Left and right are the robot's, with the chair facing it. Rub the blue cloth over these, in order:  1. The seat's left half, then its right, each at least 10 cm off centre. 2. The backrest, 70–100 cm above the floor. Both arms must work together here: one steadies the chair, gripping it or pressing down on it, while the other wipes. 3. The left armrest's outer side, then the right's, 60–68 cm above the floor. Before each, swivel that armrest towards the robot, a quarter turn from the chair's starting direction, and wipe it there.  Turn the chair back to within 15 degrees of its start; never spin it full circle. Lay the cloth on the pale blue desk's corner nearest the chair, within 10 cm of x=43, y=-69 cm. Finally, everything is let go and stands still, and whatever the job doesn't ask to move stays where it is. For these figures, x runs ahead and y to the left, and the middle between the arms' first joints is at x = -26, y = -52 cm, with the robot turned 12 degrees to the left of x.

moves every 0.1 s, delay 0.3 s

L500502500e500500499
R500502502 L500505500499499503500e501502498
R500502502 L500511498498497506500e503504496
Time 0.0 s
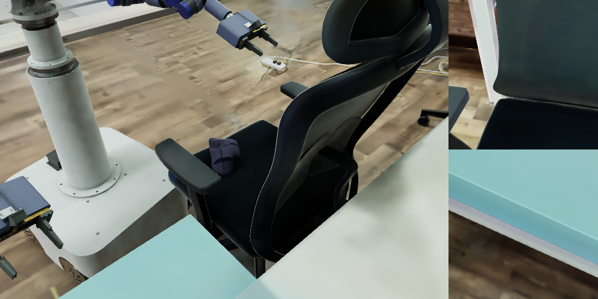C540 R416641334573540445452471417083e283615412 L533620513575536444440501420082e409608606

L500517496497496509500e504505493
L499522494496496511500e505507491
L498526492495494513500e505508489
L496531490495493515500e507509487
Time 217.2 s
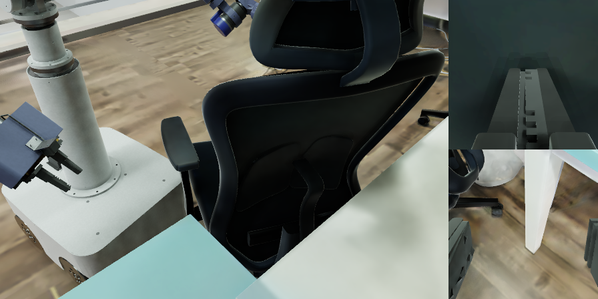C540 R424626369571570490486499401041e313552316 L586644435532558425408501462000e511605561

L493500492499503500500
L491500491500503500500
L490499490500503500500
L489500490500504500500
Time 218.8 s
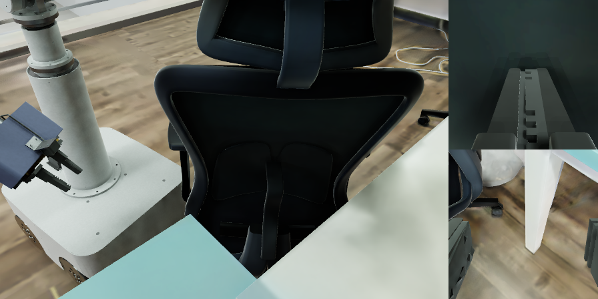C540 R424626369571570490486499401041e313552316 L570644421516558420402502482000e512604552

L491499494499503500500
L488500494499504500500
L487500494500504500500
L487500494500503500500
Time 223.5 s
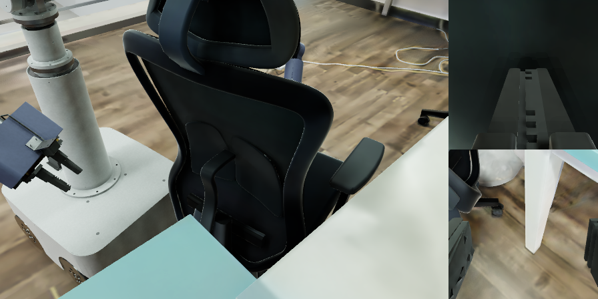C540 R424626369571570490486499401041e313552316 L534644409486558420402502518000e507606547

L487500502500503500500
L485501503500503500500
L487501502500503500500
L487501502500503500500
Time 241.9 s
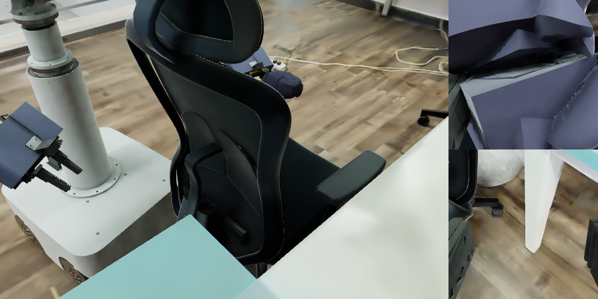C540 R424626369571570490486499401041e313552316 L532653503547545424415500447036e434610618

hold
L501501503500499499490e499499502
L505504510500497499490e495497503
L508508520500494498490e490494505
L510509530499492497490e484491508
L508511539499491496490e480487509
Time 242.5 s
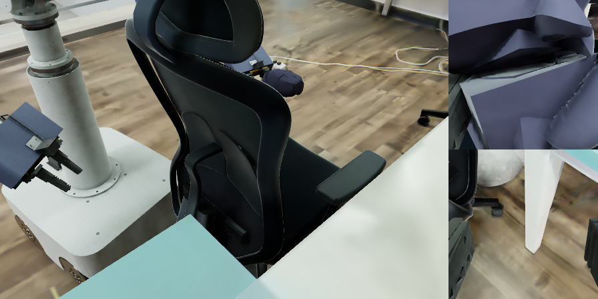C540 R424626369571570490486499401041e313552316 L533652505549544425416501446036e432609619

L506513547500490495490e476484511
L500512552500491494490e474481512
L493510554499492493490e472478512
L485508555499494493490e470475511
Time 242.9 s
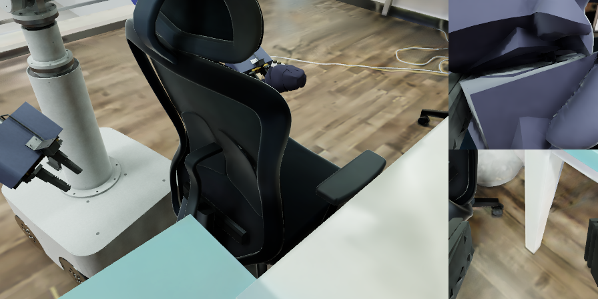C540 R424626369571570490486499401041e313552316 L537656519560540431423504436036e426605622

L475506553500498493490e469473511
L466504550500500494490e470470511
L457504546500503497490e471468510
L450502541499506498490e473467509
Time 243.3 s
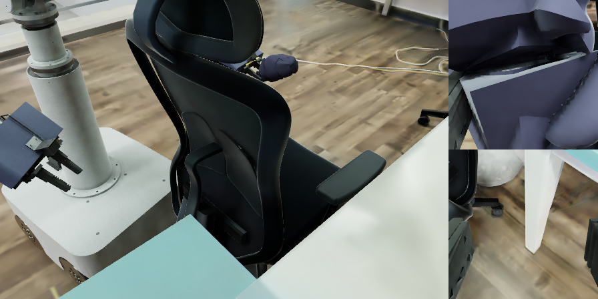C540 R424626369571570490486499401041e313552316 L531659545572530437432511428035e413593628

L444500536499508500490e476467508
L441499532498509503490e478467507
L440498528498509504490e480469505
L441499524499509505490e483471504
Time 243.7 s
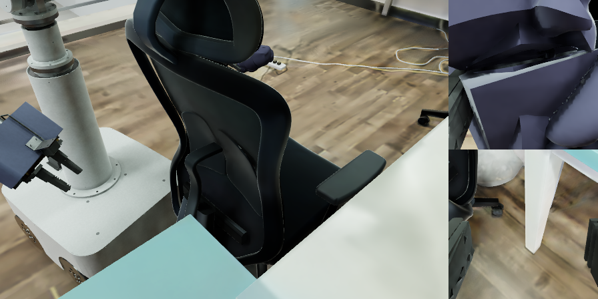C540 R424626369571570490486499401041e313552316 L513660560569527432428513432035e402582631

L447497520498508505490e486475503
L456496516498507505490e490480502
L467497511499505505490e492485501
L481498507500503503490e495491500
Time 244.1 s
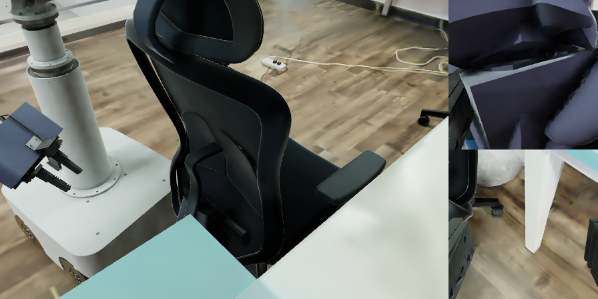C540 R424626369571570490486499401041e313552316 L488658571557528423419506442035e394570633

L493499503e499497500
hold
hold
hold
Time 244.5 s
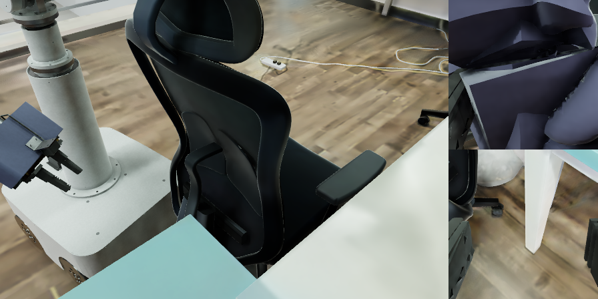C540 R424626369571570490486499401041e313552316 L476657576551530419415501447035e391564634

hold
hold
hold
L501506500
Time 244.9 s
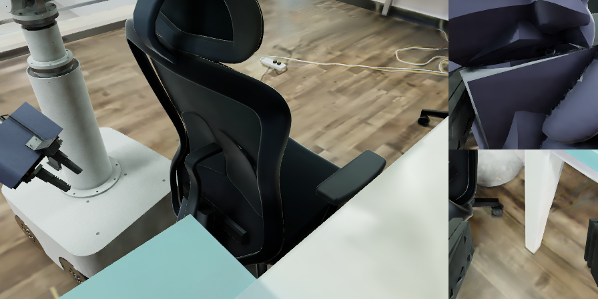C540 R424626369571570490486499401041e313552316 L476657576551530419415501447034e391564634

L501512499
L501513498
L501514499
L501514499
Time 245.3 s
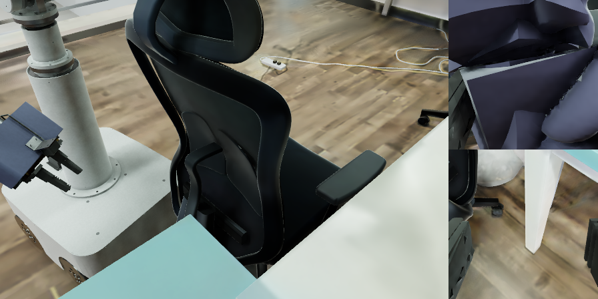C540 R424626369571570490486499401041e313552316 L476659576551530419415500447033e392565633

L501514499
L501513499
L501510499
L501511499
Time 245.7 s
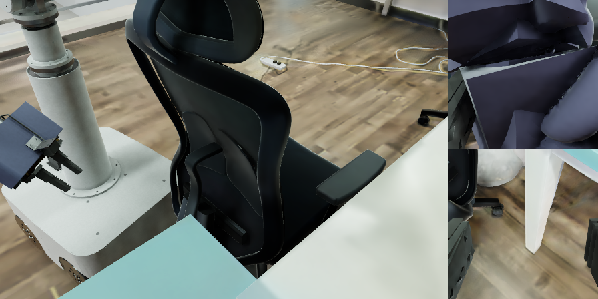C540 R424626369571570490486499401041e313552316 L476665575551530419415500447033e393570632

L501513499
L502513499
L502513499
L501513499
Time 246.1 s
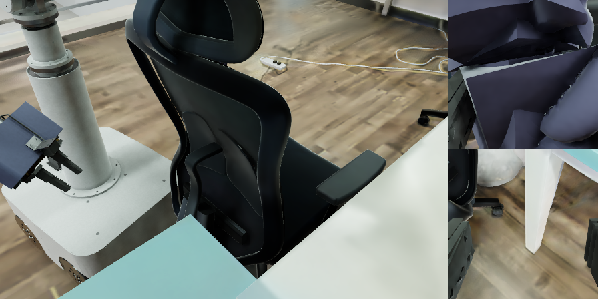C540 R424626369571570490486499401041e313552316 L476671575551530419415500447033e395574631

L501514498
L501513498
L501510499
L502509498
